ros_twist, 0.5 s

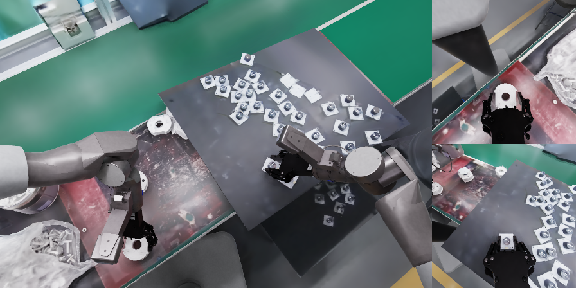R 316 -336 73, 41 49 -77, 77 -64 0, 33. L 199 58 34, -54 18 -82, 33 95 -1, 69. Camera 126 -125 785, 37 -10 -93, -23 -97 1

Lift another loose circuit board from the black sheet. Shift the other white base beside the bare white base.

right_twist: {linear: {x: -0.001, y: 0.000, z: -0.001}, angular: {x: 0.00, y: 0.00, z: 0.00}}
right_gripper: {position: 0.000}
left_twist: {linear: {x: 0.000, y: 0.000, z: -0.001}, angular: {x: 0.01, y: 0.00, z: 0.00}}
left_gripper: {position: 0.016}
